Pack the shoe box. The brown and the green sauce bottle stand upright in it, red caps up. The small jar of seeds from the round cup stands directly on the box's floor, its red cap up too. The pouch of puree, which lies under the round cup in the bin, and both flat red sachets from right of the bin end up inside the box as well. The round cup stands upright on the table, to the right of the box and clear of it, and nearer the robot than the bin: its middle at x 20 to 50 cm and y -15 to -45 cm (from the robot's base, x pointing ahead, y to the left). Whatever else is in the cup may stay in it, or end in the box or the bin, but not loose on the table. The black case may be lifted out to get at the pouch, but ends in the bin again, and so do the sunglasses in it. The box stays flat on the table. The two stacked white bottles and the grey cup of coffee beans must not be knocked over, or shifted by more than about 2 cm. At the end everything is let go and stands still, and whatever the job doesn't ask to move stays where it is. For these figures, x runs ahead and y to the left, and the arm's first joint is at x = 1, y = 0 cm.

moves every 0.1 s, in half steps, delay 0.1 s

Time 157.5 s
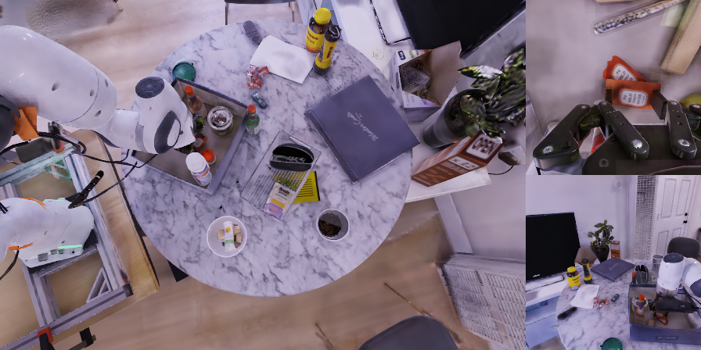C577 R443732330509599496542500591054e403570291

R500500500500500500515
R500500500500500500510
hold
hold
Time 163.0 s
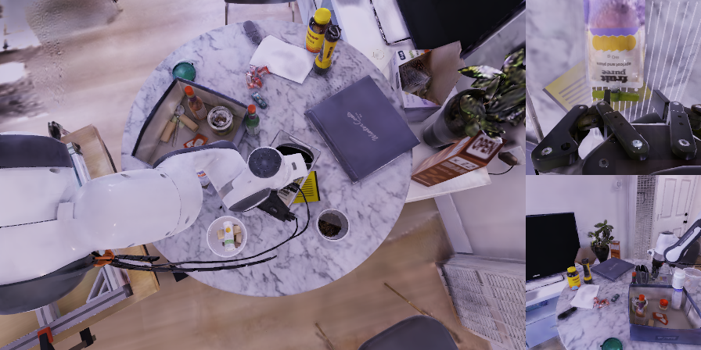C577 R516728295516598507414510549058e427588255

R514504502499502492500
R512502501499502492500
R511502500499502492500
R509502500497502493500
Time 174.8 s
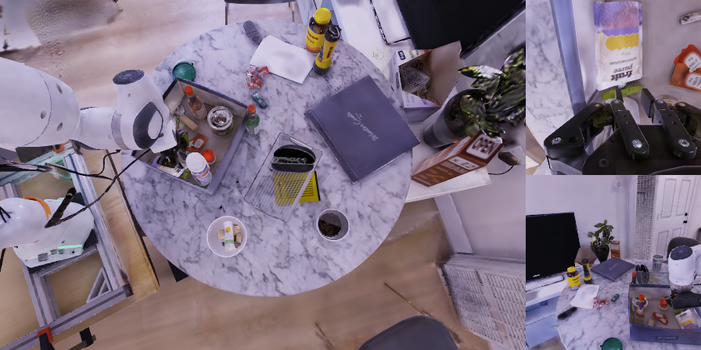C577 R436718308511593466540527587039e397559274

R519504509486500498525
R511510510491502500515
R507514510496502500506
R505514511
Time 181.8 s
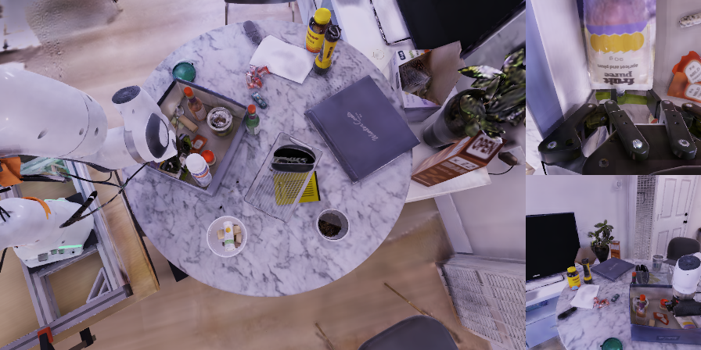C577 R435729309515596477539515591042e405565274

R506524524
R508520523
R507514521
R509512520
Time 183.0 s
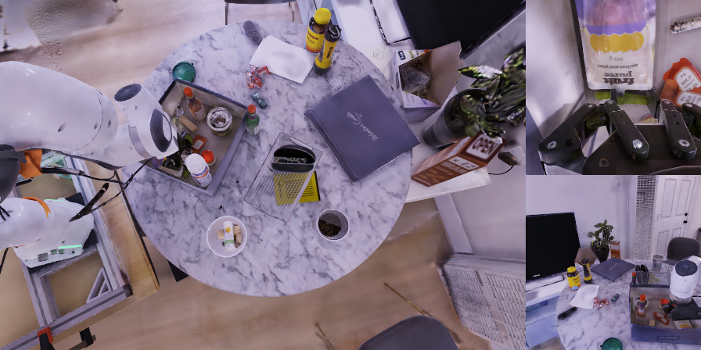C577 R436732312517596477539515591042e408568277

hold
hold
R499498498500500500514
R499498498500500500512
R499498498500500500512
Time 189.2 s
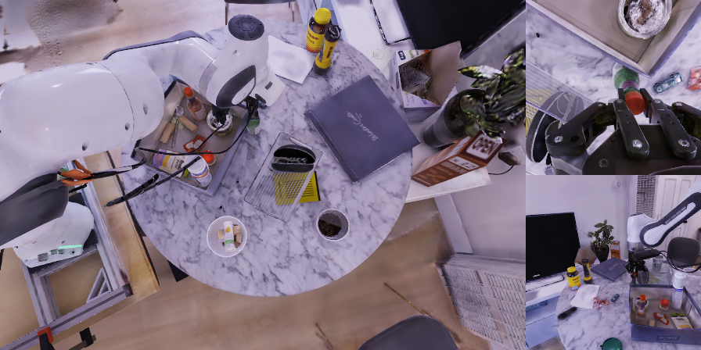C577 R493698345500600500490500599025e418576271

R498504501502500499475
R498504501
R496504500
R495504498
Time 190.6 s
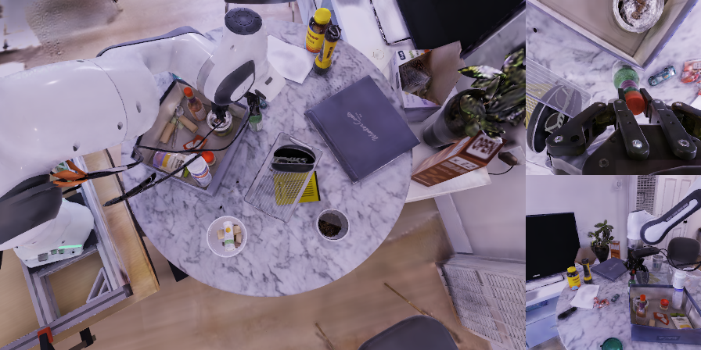C577 R494694347503600502490499599025e416574270

R488468488498500505490
R491470491
R495476494
R496488495
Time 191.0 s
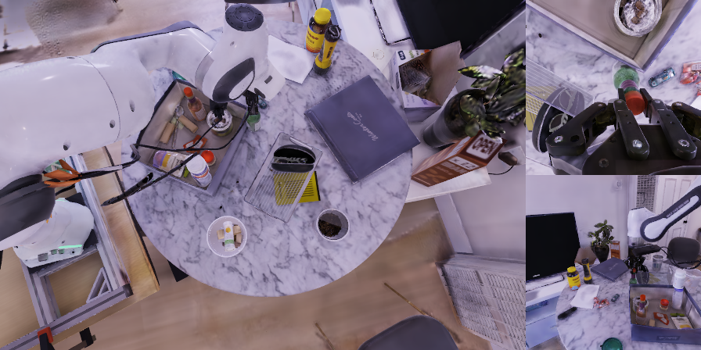C577 R493690345501600501491499600025e415573270

R497498497
R500506500
R501506502
R503504501
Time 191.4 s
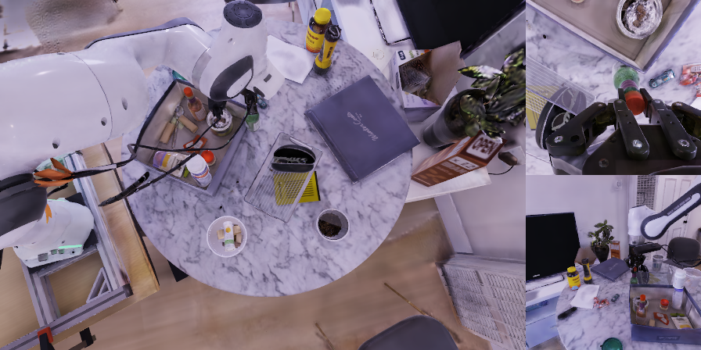C577 R492690345500600500490500599025e414572269

R503504503
R503502503
R504502505
R504502505
R504502505
R504502505
R503472503
R504440498
R497406460499494498490
R490380415497492499490
R476368379495490498490
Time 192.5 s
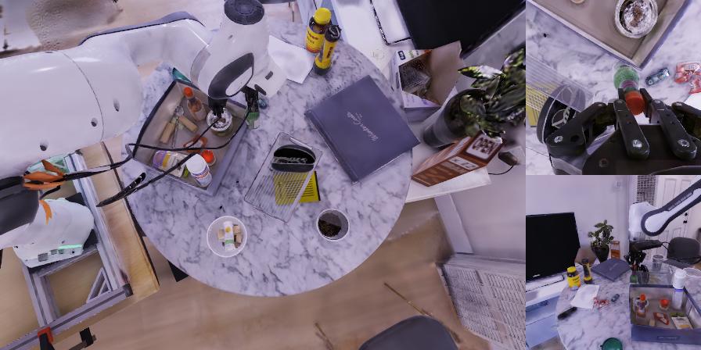C577 R493681343500600503488497599025e410568267

R461366360495488498490
R428366383492488497490
R399366412491486495490
R369380463489486494490
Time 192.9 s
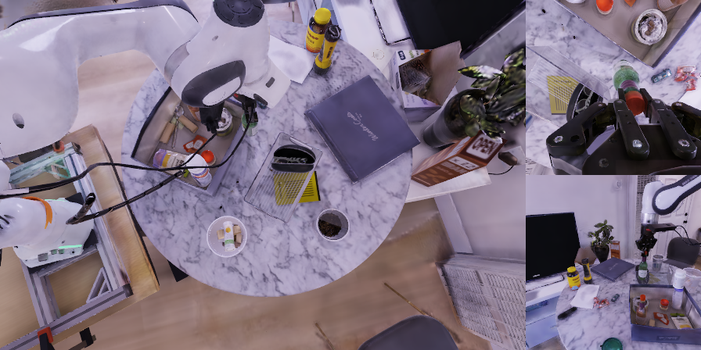C577 R489661328499600506482494598025e393557264

R349394496488486492490
R368476505488490492490
R398552498488494492490
R442618482490498493490
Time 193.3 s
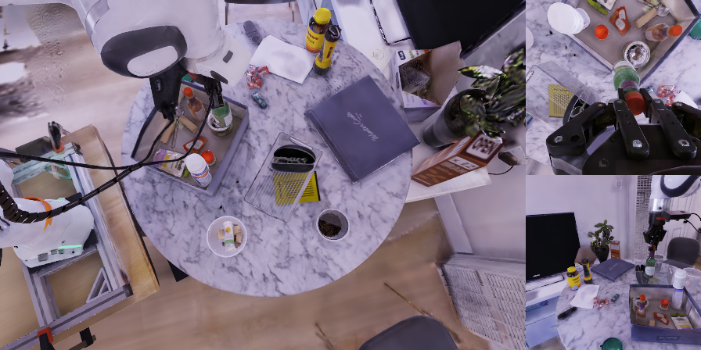C577 R469653332499600503474497597025e374549271

R478652481496500495490
R502638484
R512618497
R515594509503504497490
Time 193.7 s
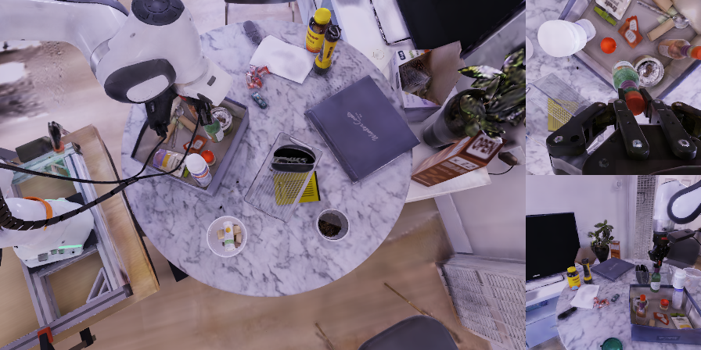C577 R464674328500600500472500596025e377550270

R517580512503504497490
R516574510503506497490
R511574510503506497490
R509572509500504496490
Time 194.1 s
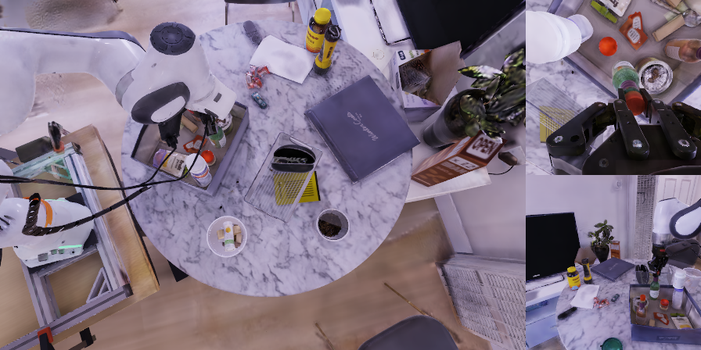C577 R465686328500600501473499596025e388554266

R507570510
R504558509
R501548508
R503530507500504496490
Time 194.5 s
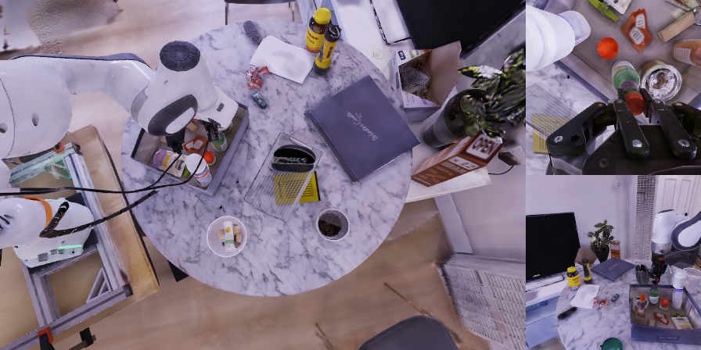C577 R464696327499600501473499596025e396557264

R508516507500504496490
R510504507499504494490
R510500507499504494490e497498512
R510500507499504494490
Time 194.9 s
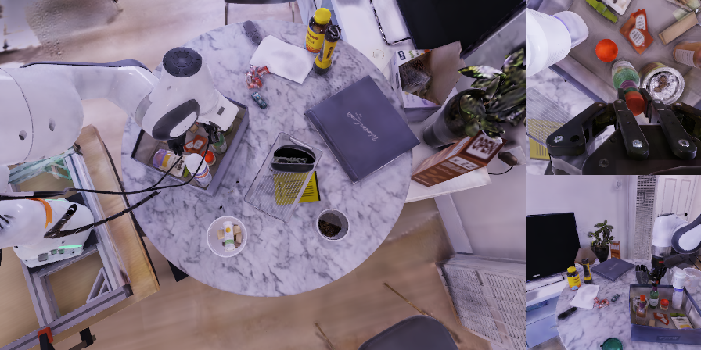C577 R464698328499600501473498596025e397558264

R510500507499504494490
R509500505
R508500503
R505502502
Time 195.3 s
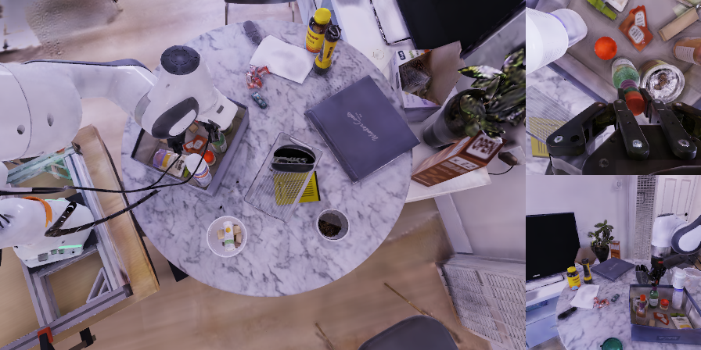C577 R464698328501600501475499597025e397558265

hold
hold
hold
hold
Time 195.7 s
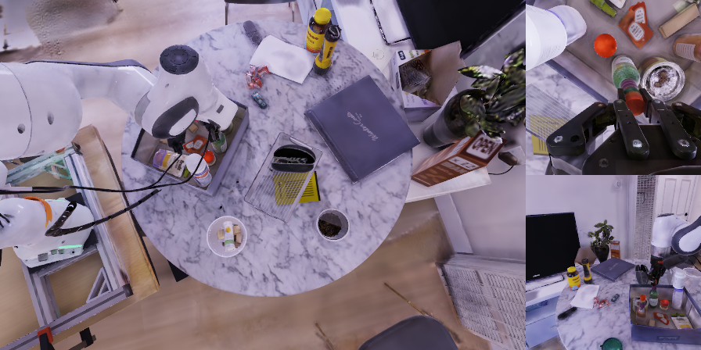C577 R465698329502600501475499597025e397558265

R499502498501500502525
R497502499501500502525
R497502499501500502525
R497502499501498502518
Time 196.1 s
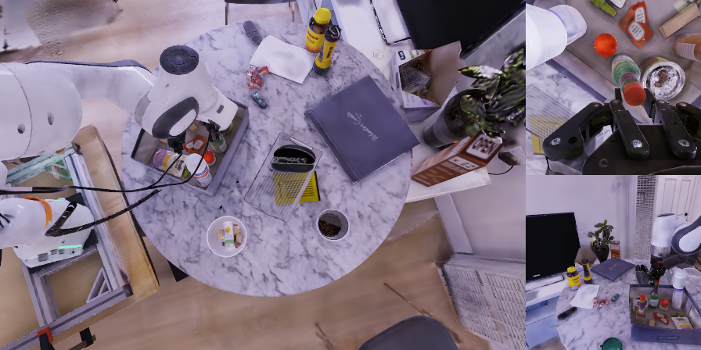C577 R465698328502600501475499597041e397558265

R497502499501498502509
hold
hold
hold
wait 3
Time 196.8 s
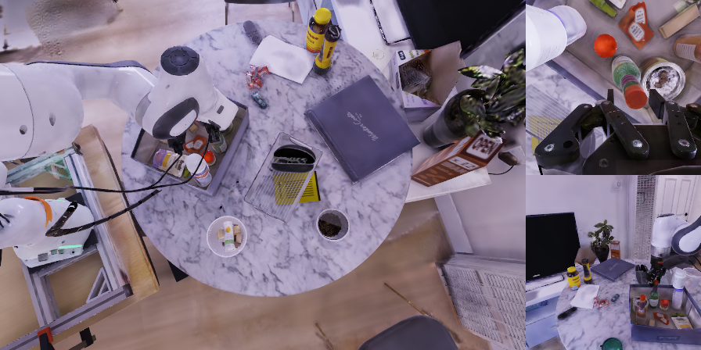C577 R465698328502600501475499597050e397558265

hold
R498470501
R496444502
R497398499497500499505
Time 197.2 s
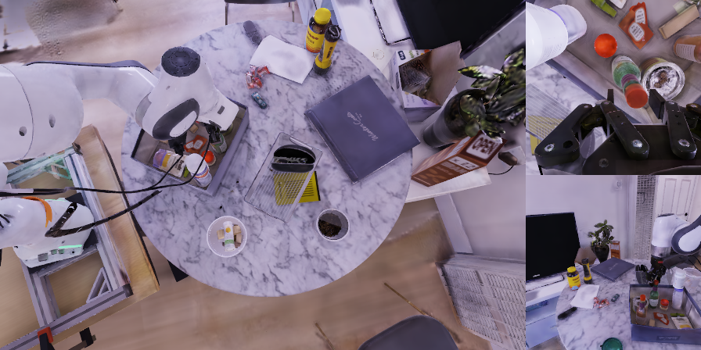C577 R465696329501600504474497597050e395557265

R497362493495500498505
R497336488492500497525
R493326485489500496521
R490346483489500496531
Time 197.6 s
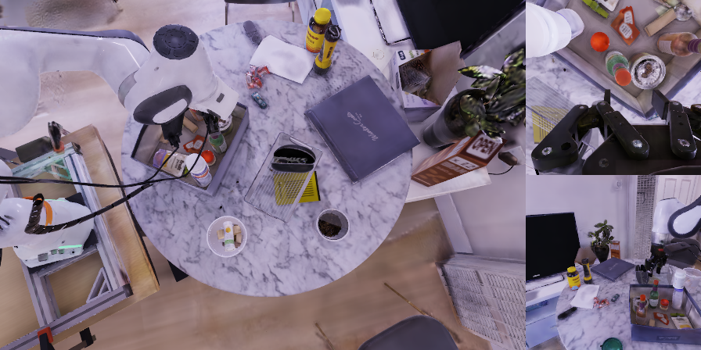C577 R466677330500600505474495597066e383552268

R488368483489500496522
R488414483492500497513
R492450486
R492474488
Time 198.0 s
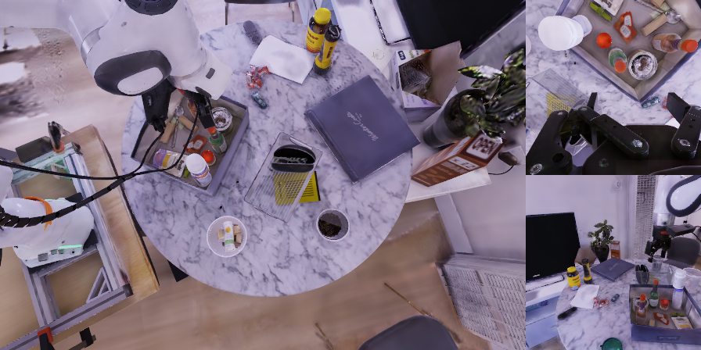C577 R465662330503600502473499596088e369549273

R495486489
R495488489
R496488491
R497488493
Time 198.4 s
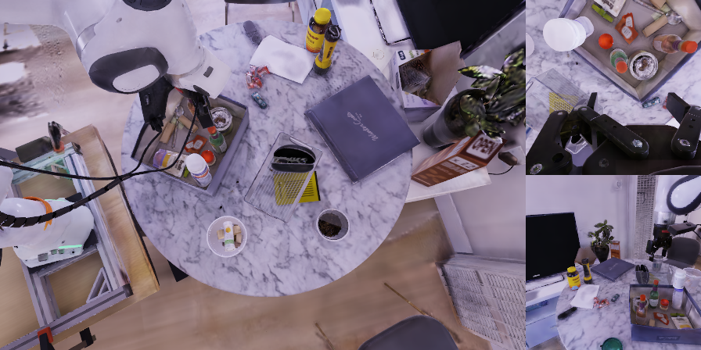C577 R465662329502600502474499596088e368549273

R498488496
R499490498
R500494500
hold
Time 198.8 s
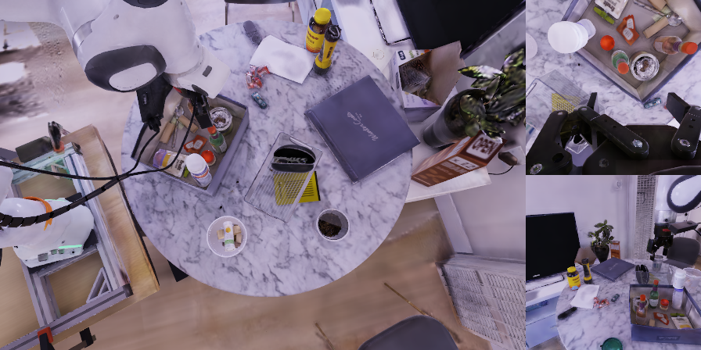C577 R465660328502600501474500597088e366549274

hold
hold
hold
hold
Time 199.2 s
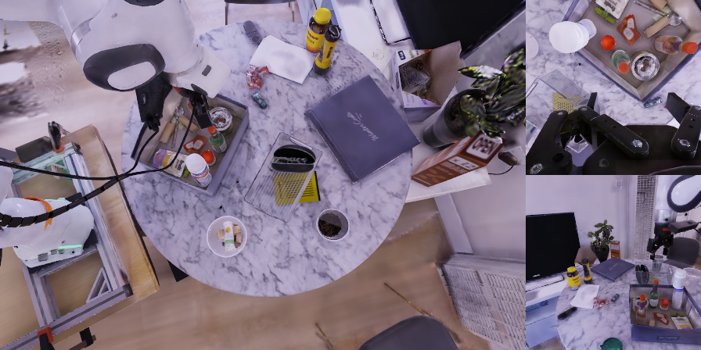C577 R465660328502600501474500597088e366549274

hold
hold
hold
hold
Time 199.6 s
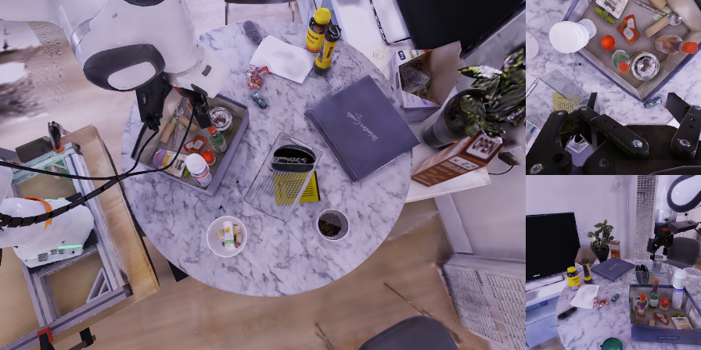C577 R465660328502600501474500597088e366549274

hold
hold
hold
hold
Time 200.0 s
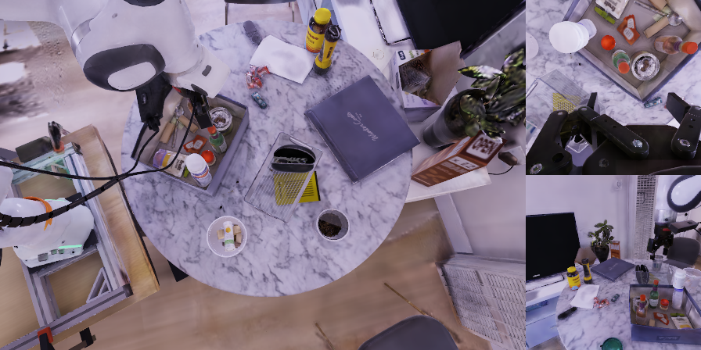C577 R465660328502600501474500597088e366549274

done
